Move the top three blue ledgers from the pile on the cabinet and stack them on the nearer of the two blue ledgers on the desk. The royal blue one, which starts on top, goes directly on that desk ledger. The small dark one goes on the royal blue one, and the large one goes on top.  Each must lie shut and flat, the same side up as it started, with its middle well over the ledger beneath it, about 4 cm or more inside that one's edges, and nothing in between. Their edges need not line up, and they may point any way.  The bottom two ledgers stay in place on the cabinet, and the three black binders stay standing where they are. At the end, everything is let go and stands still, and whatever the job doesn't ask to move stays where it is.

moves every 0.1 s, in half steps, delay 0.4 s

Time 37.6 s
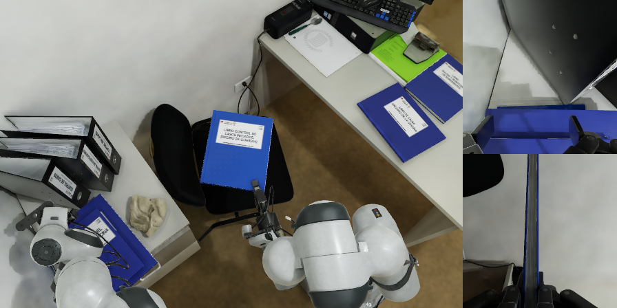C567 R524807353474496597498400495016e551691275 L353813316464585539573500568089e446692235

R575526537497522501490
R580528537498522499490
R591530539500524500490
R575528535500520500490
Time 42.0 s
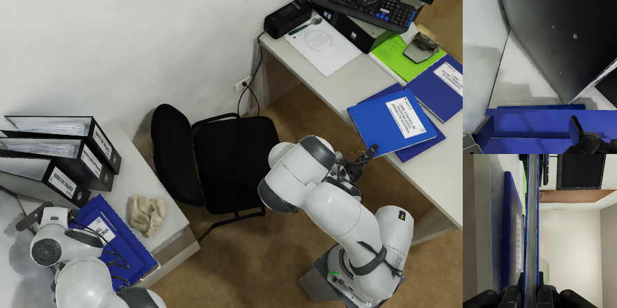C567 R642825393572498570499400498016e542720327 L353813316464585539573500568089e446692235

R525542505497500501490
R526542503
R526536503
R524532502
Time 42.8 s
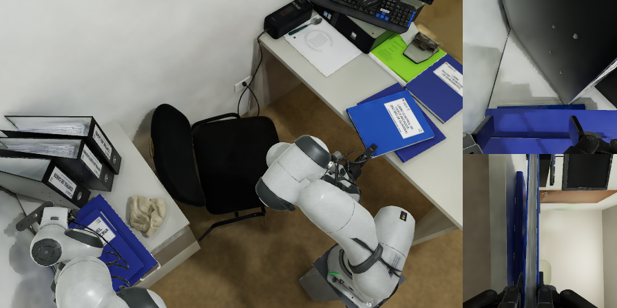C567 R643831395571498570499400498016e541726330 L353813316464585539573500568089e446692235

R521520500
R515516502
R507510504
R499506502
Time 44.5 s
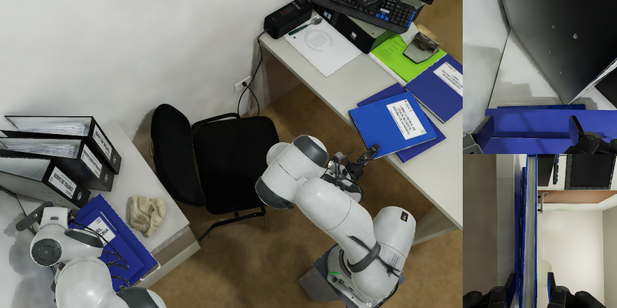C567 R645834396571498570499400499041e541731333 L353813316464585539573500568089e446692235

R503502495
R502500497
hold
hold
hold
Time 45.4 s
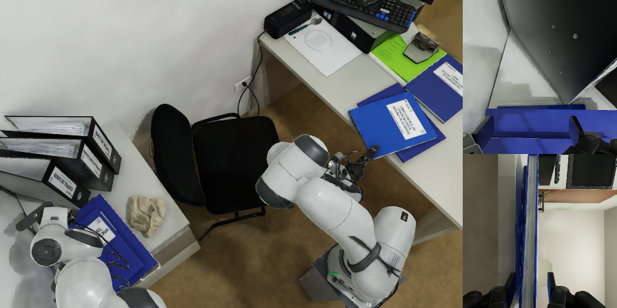C567 R645834395572499570499400500041e542730332 L353813316464585539573500568089e446692235

R457502458 L505554507500496500500
R457500458 L502552508
R439496450503496499500 L494560510
R426488448504490497500 L487562511
R428486449504490497500 L482554513
R419486448504484497500 L478550515
R414484450505480496500 L476546519
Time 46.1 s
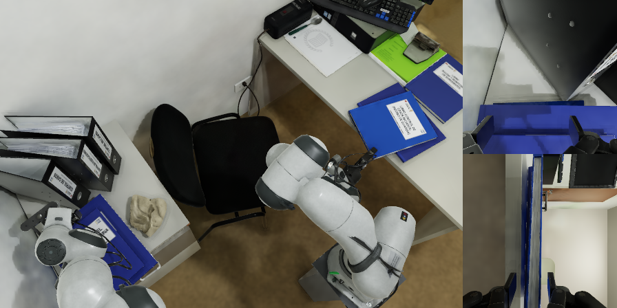C567 R642836392572502569501400502041e541728331 L355817316464585539574500568089e445693236

R409484449506478497500 L476544519
R429484458506482497500 L479536518
R428484460507480499500 L480532516
R426484461507480499500 L481530514
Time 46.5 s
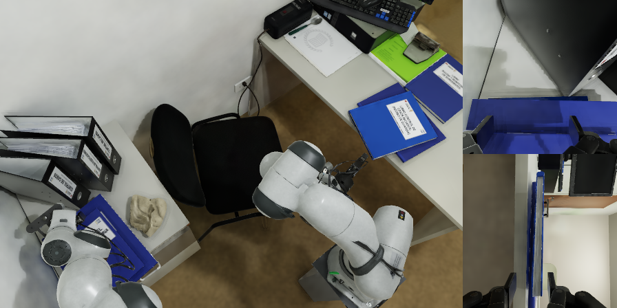C567 R632836386568503573501400503041e538725324 L356823316464585538573500568089e443696237

R415484460509478500500 L481528514
R426486464509480500500 L482526513
R422484463509480500500 L486524508
R419484464507478499500 L491524504
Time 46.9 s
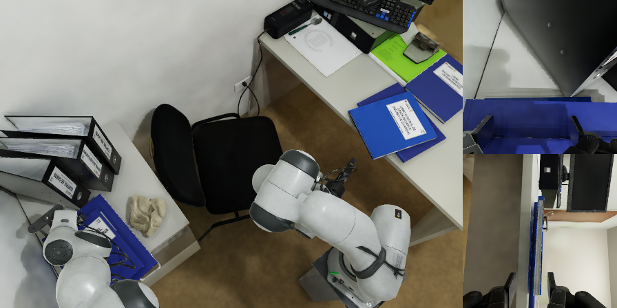C567 R621836381561503580500400504041e535723317 L355827317464585538573500569089e440699239

R411484462507476499500 L496524500
R427486466507480499500 L495524497
R424484467507480499500 L498524495
R422484468505480498500 L503526490
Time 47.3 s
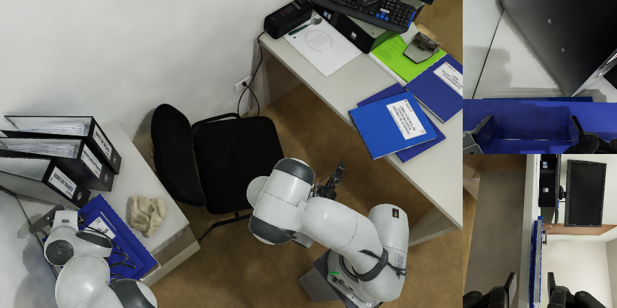C567 R609836377552503585500400503041e532721310 L355829317464585538573500569089e439700239

R411484467505478498500 L506530485
R426486468505482498500 L509530484
R423486469505482498512 L511534481
R419488469504482497512 L514536478
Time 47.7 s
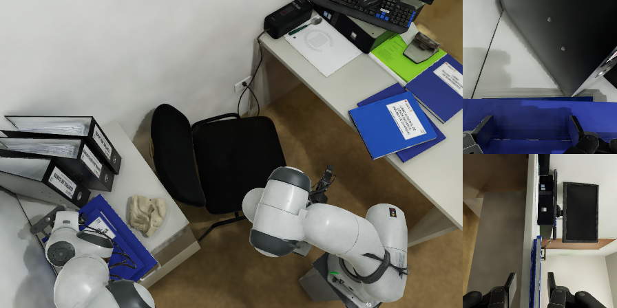C567 R596835375542502591501400502041e531719303 L355829317463585539573500569089e438701238

R410490468504480497512 L518540476
R424492472504482497500 L519542474496498495500
R420494471505482498500 L524542470496498495500
R416494470505480498500 L528542465494500494500
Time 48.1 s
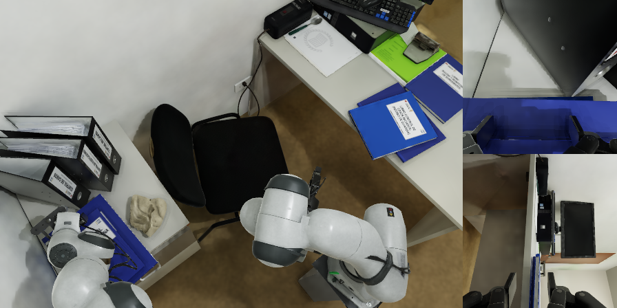C567 R584834372533502595501400502047e531717297 L355829317462584540573500569089e437701237

R406496468505478498500 L534542459494500494500
R420500471503480499500 L536542460495500493500
R417500468503480499500 L539542455495500493500
R413500468503478499500 L542542453493500492500
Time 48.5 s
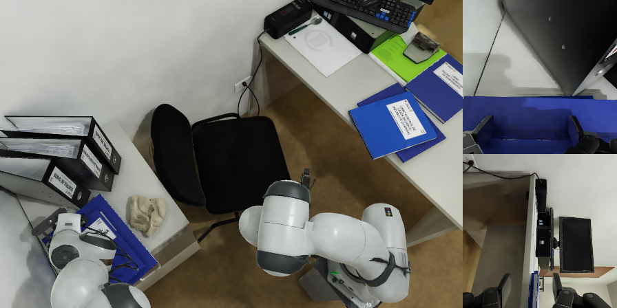C567 R572833370524502597501400502053e532714292 L356829316461583540572500569089e436701237

R402500466503474499500 L546542450493500492500
R416504470501476498500 L544542454493500492500
R416504465501476498500 L545542452493502492500
R414504461501474498500 L545542452493502492500
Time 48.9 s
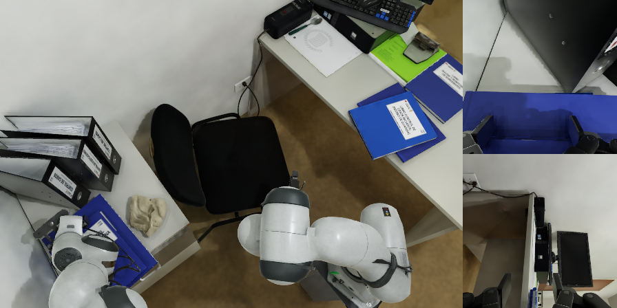C567 R561832368515501599501400501053e532713288 L357829315460582541572500569089e436700235

R403504456501472498500 L546540450493502492500
R419504460501476498500 L542540453493502492500
R418504454503476499500 L544540454493500492500
R415504451503474499500 L544538454493500492500
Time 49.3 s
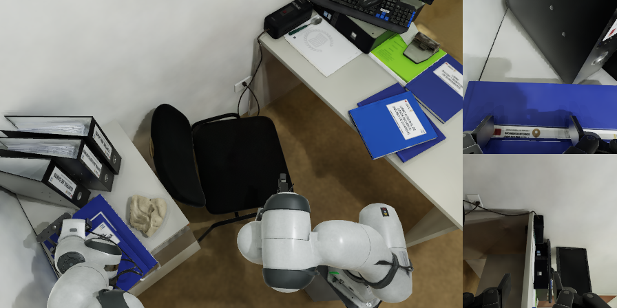C567 R549831365505501600501400501053e533711284 L359829312460582541572500570089e435699233

R408506444501472498500 L547538453493500492500
R424508451501476498500 L543538455493500492500
R425508445501476498500 L542538457493500492500
R423506441501474498500 L541538459495500493500
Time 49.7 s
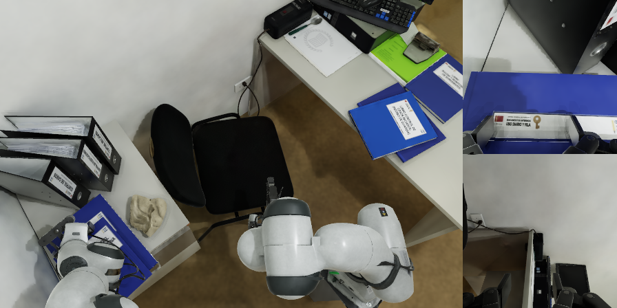C567 R537830361494501600501400501053e534710281 L362830309461582541572500570089e435698231

R416508433501472498500 L541538459495500493500
R431508439501476498500 L537538461495500493500
R431508434503476499500 L534538464496500491500
R430508429503474499500 L533538466496500491500
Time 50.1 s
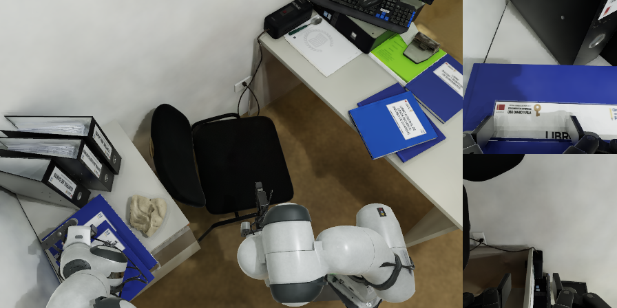C567 R525830356483501599501400501053e534709277 L364830307461583540572501569089e435697230

R425510422501472498500 L532538467496498491500
R439512429501476498500 L529536468496498491500
R441510426501476498500 L530536471496498491500
R439510420501476498500 L530536471496498491500
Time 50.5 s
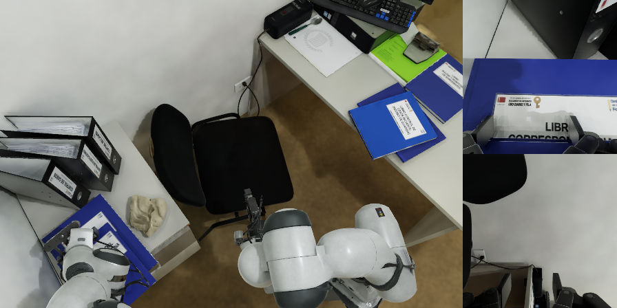C567 R514829349472501596501400501053e535708274 L366830305460582540572501569089e435696228

R434510413501474498500 L530536471496498491500
R444510423501478498500 L530536471496498491500
R446512420501478498500 L522514478496498491500
R446512415501476498500 L515494485496498491500
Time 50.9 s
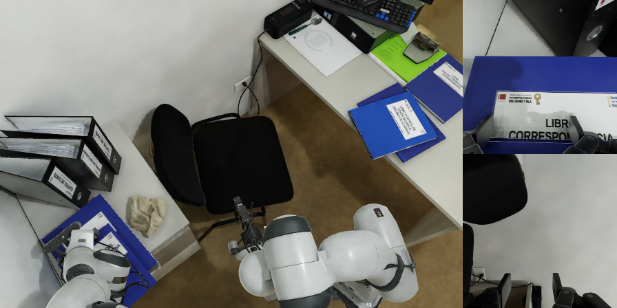C567 R505828341462501592500400501053e536708270 L367830304461583540573501569089e434696228

R441512408501474498500 L506474494496498491500
R453514419501478498500 L502468497495498493500
R454514415501476498500 L483464511497496494500
R451514411501476498500 L466466524500496496500
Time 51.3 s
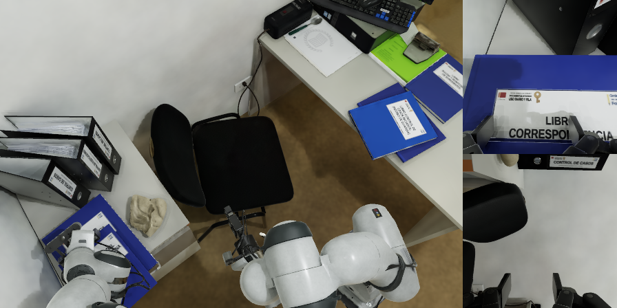C567 R496827332453501588500400501053e537707267 L367830304461583540573501568089e435695227

R446514404500474500500 L448470535500494496500
R457516417500478500500 L448480535502494497500
R457516412500478500500 L438490541502494497500
R456516409501476498500 L429498550502494497500
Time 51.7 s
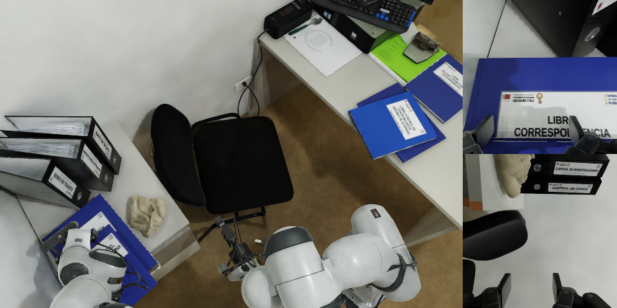C567 R488827322444501583500400501053e538707264 L366826303463584539574502567089e439692227

R450516401501474498500 L417504555503494495500
R461516414501478498500 L423512551502494497500
R459518413501478498500 L419518556
R456518411501478498500 L416520556
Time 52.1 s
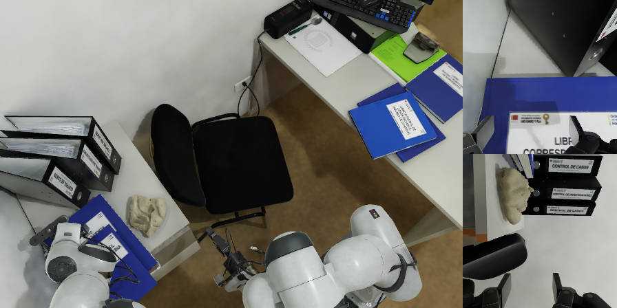C567 R480826312435500576500400501053e539707261 L360821307463585539575502567089e442691229

R450520404501476498500 L407520560501498498500
R462522417499480497500 L420518554
R458526415499478497500 L441520540
R456528411499476497500 L463522525
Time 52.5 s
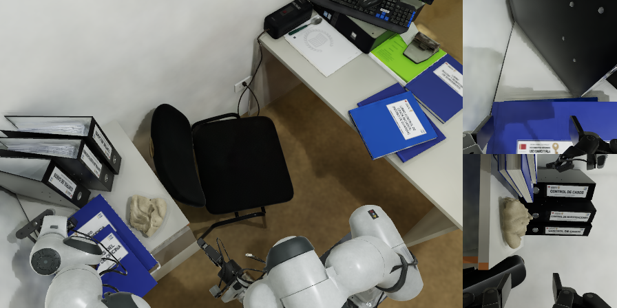C567 R472825302428500569500400500053e540707259 L350819312464585539574501567089e440695232

R448530405497474496500 L479520518
R458534419497480496500 L484518512
R455536420497480496500 L487516511
R449538419498478495500 L488516509
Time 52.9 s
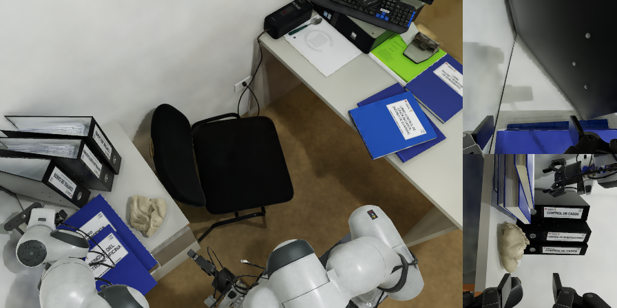C567 R464823293421498561501400499053e541707257 L341819318464584540575500566089e437699235

R444540416498474495500 L488514509
R453542428498478495500 L492512507
R458544436497482496500 L494508506
R462546440499484497500
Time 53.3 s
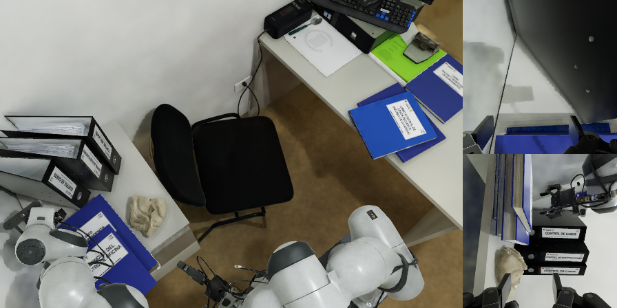C567 R456822283415498552502400499053e541707257 L340819319464584540575500567089e436701236

R465548444500484496500
R469552449500484496500 L502496497
R477556455500486496500 L502496497
R482556458500488496500 L502496497
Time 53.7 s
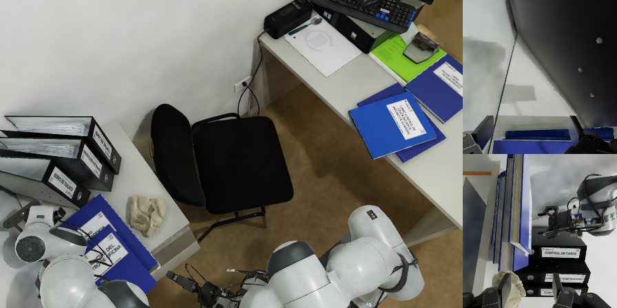C567 R447821275410499544501400500053e541707257 L339822320464585539574500568089e435703238

R486556460500490496500 L504496497
R488556459497492496500 L504496497
R488554459497492496500 L504496497
R488554459499490497500 L504496497
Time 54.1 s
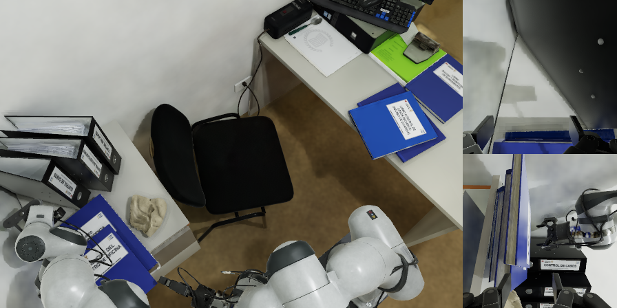C567 R442820271408499538501400500053e541707257 L338822320464585539574500568089e435703238

R493556464500492496500 L504496497
R497556469500494496500 L504496497
R500556470498494495500 L504496497
R502556471498494495500 L505498496
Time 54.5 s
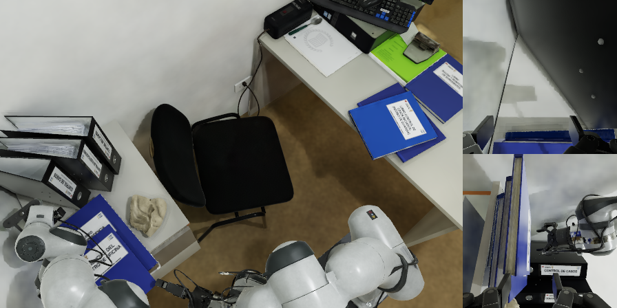C567 R439820269407499536502400500053e541708257 L338822320464585539574500568089e435703238

R503554474499494497500 L505500496
R503554474 L505500496
R504550477 L503502495
R506542485 L502500497
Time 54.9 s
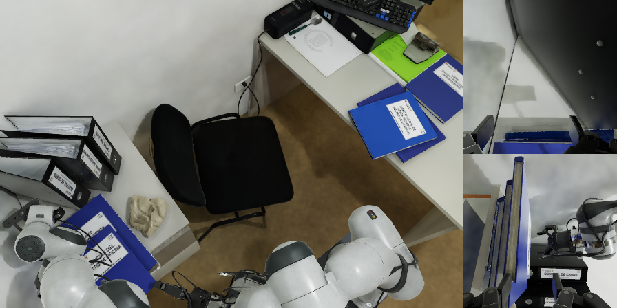C567 R438821268406499535501400500053e540708257 L338821320464585539574500568089e435703238

R505528496
R504512505
R502496508
R502488505
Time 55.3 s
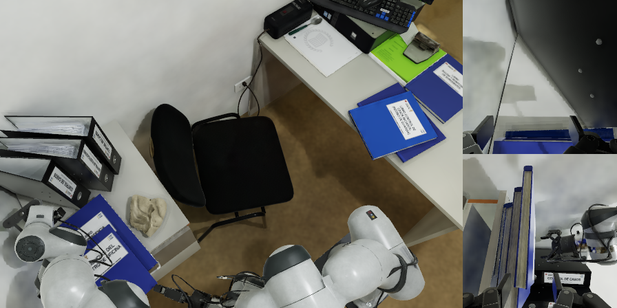C567 R438825265406500533500400499053e539711255 L339821320464585539574500568089e435703238

R503488502
R504490500
R504492500
R504492500
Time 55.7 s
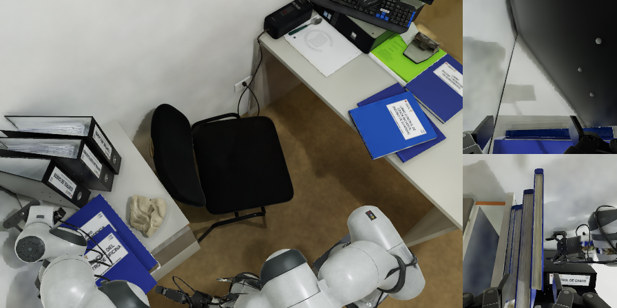C567 R438829265405500532500400500053e538714254 L339821320464585539574500568089e436703238

R504494500
R487490502499498497500
R472490505
R465492506499494497500
R460498510500494496500
R460504514
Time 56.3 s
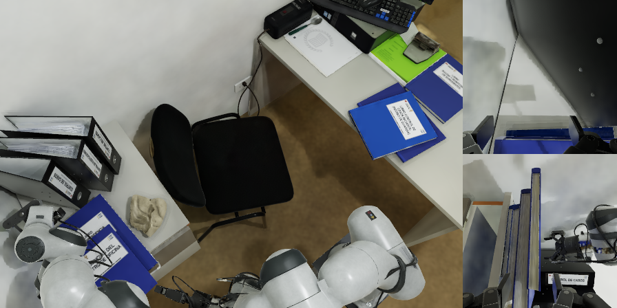C567 R438828265405499532501400500053e538714254 L339821319464585539574500568089e435703238

R463508514
R466510511
R468512508
R469514506
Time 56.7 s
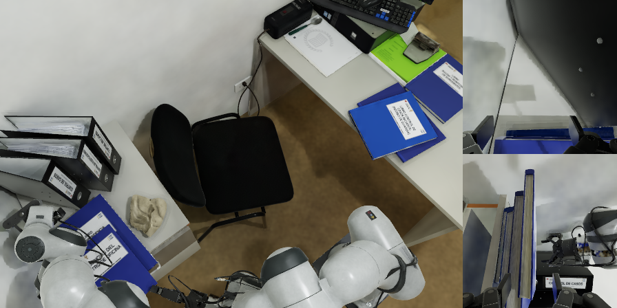C567 R434825265405499531502400500053e538713254 L339821319464585539574500568089e435703238

R468516508
R473516508
R477518508
R481520505
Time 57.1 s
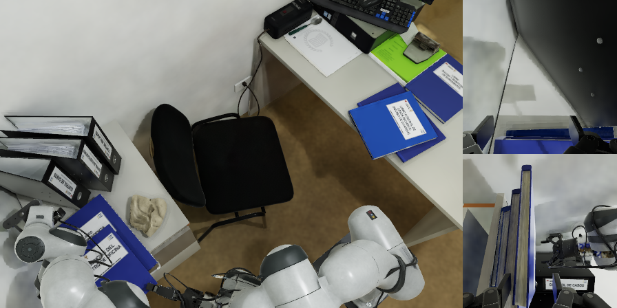C567 R431825266405499531501400501053e538713256 L339821319464585539574500568089e435703238

R485520503
R486520501
R487518502
R489516503
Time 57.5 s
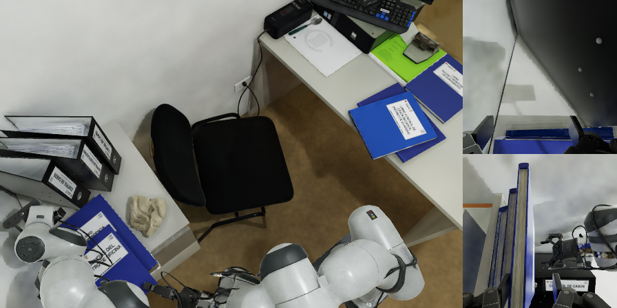C567 R429824267405499531502400502053e537713256 L339821319464585539574500568089e435703238

R495512502
R498506499
hold
R502496497
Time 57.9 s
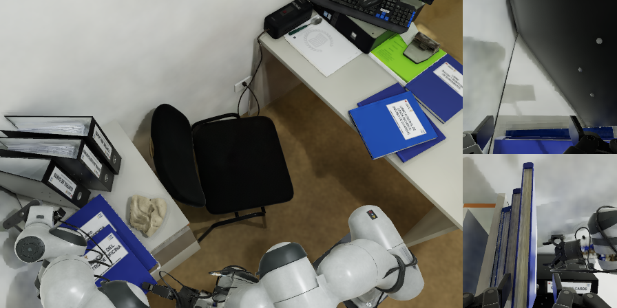C567 R428825267405500530500400500053e537714257 L339821319464585539574500568089e435703238

R502494497
R504496497
R504496497
R504496497
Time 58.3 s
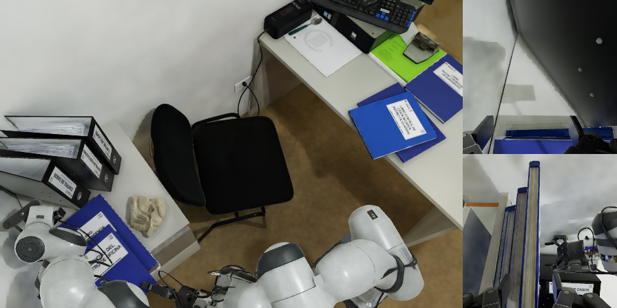C567 R427827268405501530499400500053e536715257 L339821319464585539574500568089e435703238

R504496497
R504496497
R504496497
R504496497
R503496499
R503496499
R502496501
R502496501
R502496501
R502496501
R503496502
R503498502
R503498502
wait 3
R500500500500502500460
R500500500500502500460
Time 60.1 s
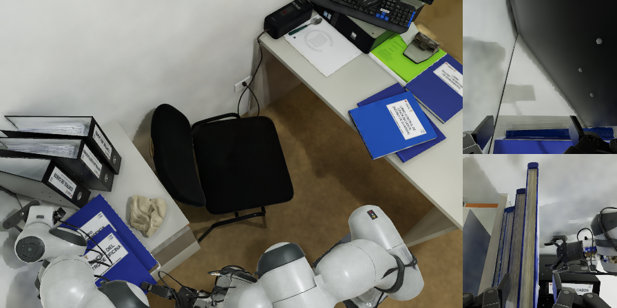C567 R427827267405501530499400500053e536715257 L339821319464585539574500568089e435703238

R500500500500502500460
R500500500500502500461
R499500502499502502476
R499500502499502502481
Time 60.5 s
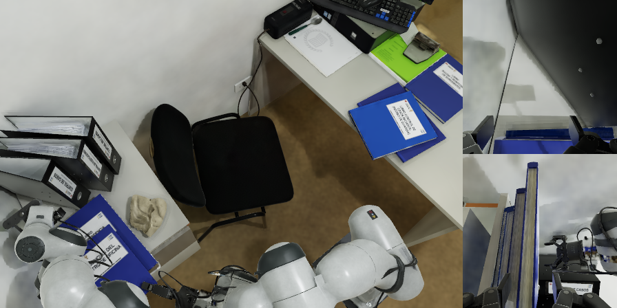C567 R427827267405501530499400500046e536715257 L339821319464585539574500568089e435703238

R499500502499502502481
R499500502499502502481
hold
hold
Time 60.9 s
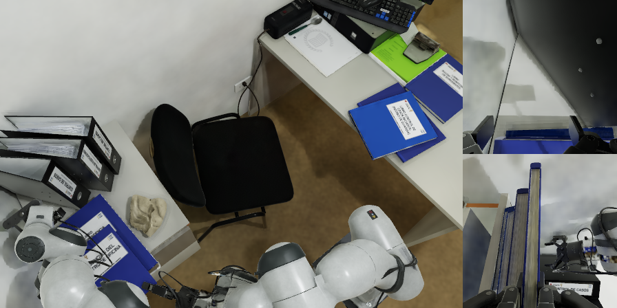C567 R427827267405501530499400500018e536715257 L339821319464585539574500568089e435703238

hold
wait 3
R497486501501500503490
R498472499503500504490
R502454497504500505490
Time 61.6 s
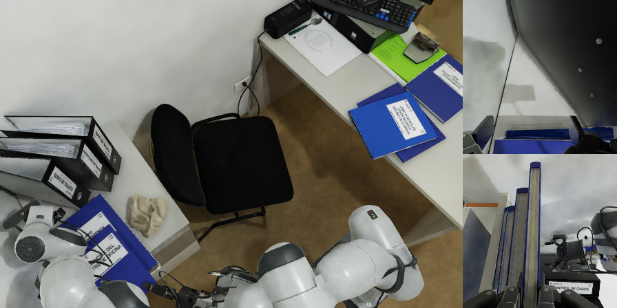C567 R428827267405501530499400500018e536715257 L339821319464585539574500568089e435703238

R505438496506500506490
R511414492506498506490
R519396490506498506490
R528380490505498503490
R533368491
R528392495
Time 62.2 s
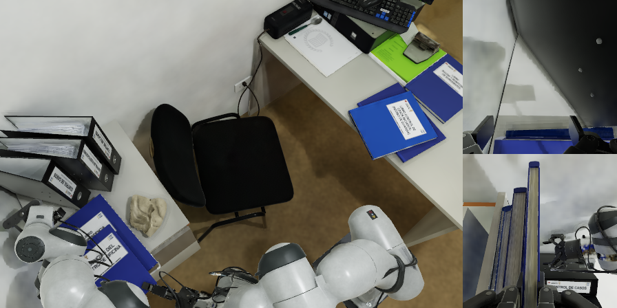C567 R428825267405500531500400500018e537713257 L339821319464585539574500568089e435703238

R520420497
R513448501
R508466502
R502474501
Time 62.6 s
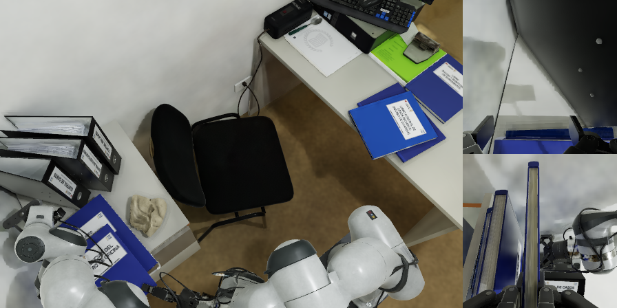C567 R430814265405498531501400498018e542706258 L339821319464585539574500568089e435703238

R498472499
R497470498
R498472499
R500480500
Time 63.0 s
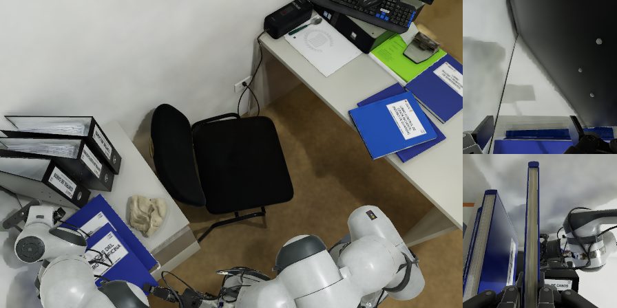C567 R433809265405499531500400498018e546700259 L339821320464585539574500568089e435703238

R502490501
hold
R498506499
R497506498
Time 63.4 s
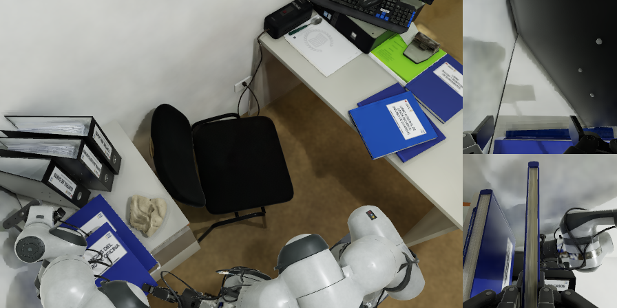C567 R432806265405498531501400498018e546699259 L339821320464585539574500568089e435703238

R495506497
R495506497
R495504497
R518504517499506502490
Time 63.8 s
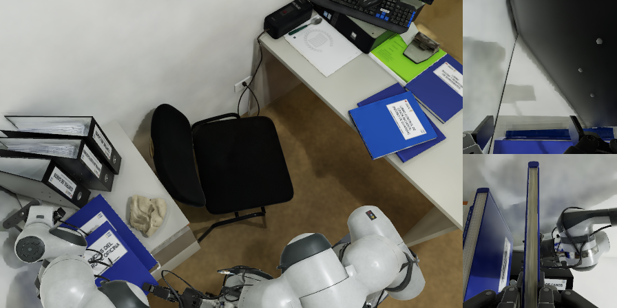C567 R433805266405498531502400497018e547698259 L339821320464585539574500568089e435703238

R541504537499516502490
R565504557499526502490
R562498553499526502490
R570492555498526503490
R574488557498528503490
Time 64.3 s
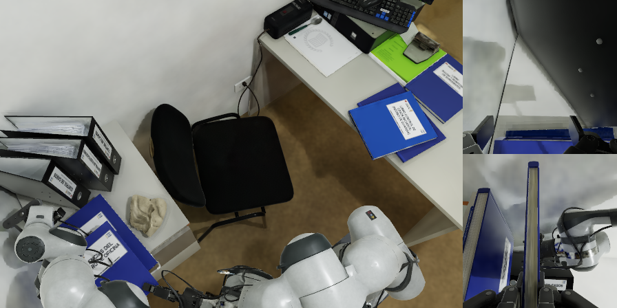C567 R433805266405498531501400497018e547698259 L339821320464585539574500568089e435703238

R583484564498532503490
R571482553498526503490
R573482554498526503490
R575482558498528503490
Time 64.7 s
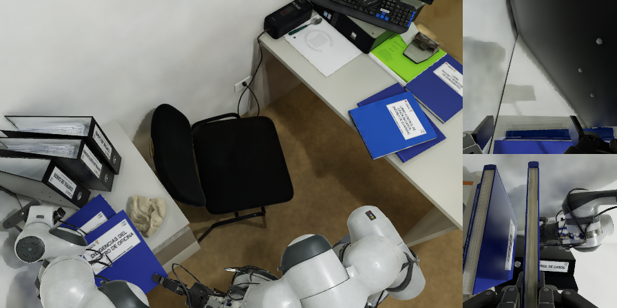C567 R441808274409498541500400496018e548698259 L339821320464585539574500568089e435703238

R585484565497532505490
R572484551497526505490
R573484554497528505490
R575484558500528504490
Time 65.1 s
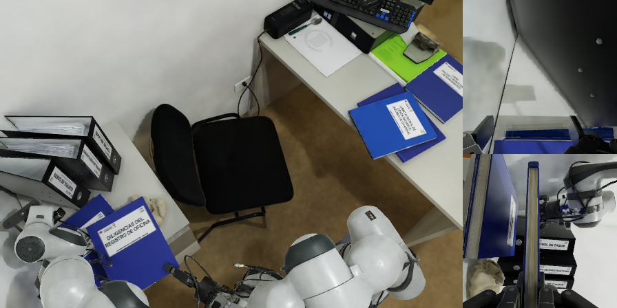C567 R449807282414499551499400496018e549696259 L339821320464585539574500568089e435703238

R582484566500532504490
R570484555500526504490
R572486556498526503490
R573484561498528503490
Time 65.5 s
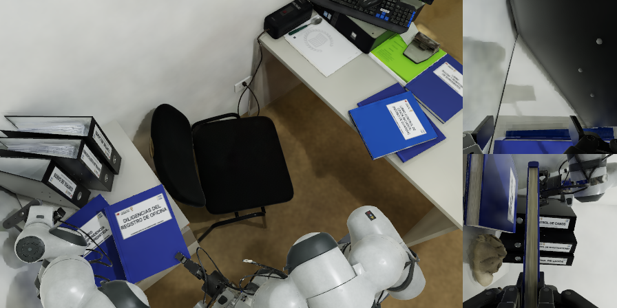C567 R458807290421498562499400496018e551695259 L339821320464585539574500568089e435703238

R582484571498534503490
R571484562500528504490
R572484563500528504490
R576484565500530504490
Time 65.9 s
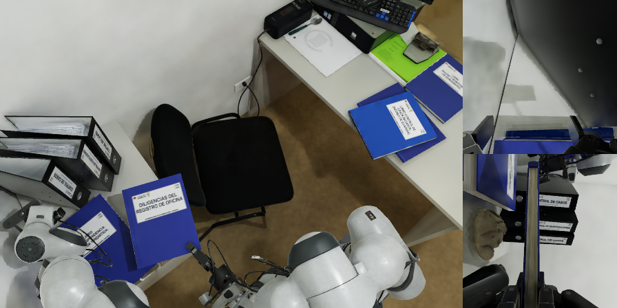C567 R467807298429498570499400496018e551694260 L339821320464585539574500568089e435703238

R583486573500534504490
R570484559500528504490
R572484560500528504490
R577484563500530504490
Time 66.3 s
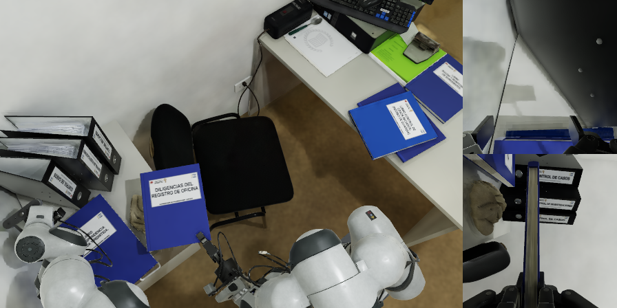C567 R475807307438498578498400496018e552694261 L339821320464585539574500568089e435703238

R586484571500532504490
R574484560500528504490
R576482561501528503490
R580482563501530503490
